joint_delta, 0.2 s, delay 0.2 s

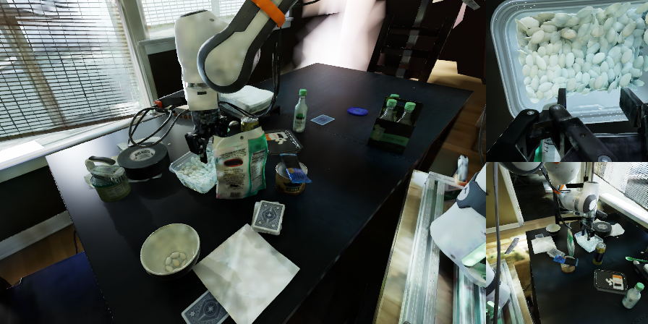R joints -19 33 29 -113 -24 141 -154, 602 96 90, 0 0 -100, 0 -100 0, 58. Camera 185 486 467, 50 -64 -58, -80 -59 -3

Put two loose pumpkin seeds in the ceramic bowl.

R502551494507442529552501
